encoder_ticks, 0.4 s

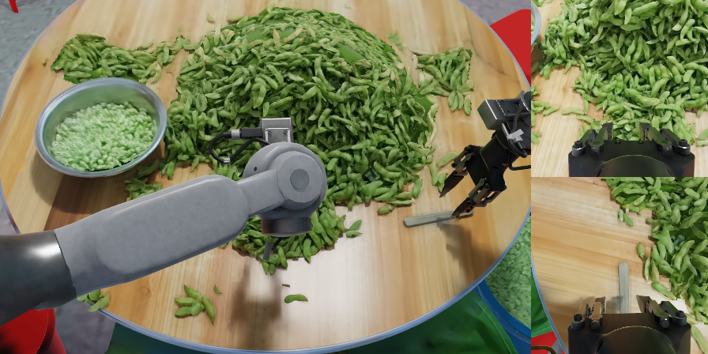R joints 42 52 -107 44 53 16 -76, 605 -341 63, -3 33 -94, 99 10 0, 44. L joints 145 73 -112 -86 -152 17 -72, 613 -20 112, 49 -1 -87, -3 -100 -1, 34. Camera 113 39 885, 58 -6 -81, -10 -99 0
2528,2640,828,2545,2650,2229,1186,44,3701,2875,773,1070,324,2244,1229,34

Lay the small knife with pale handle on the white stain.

2630,2587,819,2628,2636,2200,1146,47,3641,2774,741,976,269,2278,1192,37
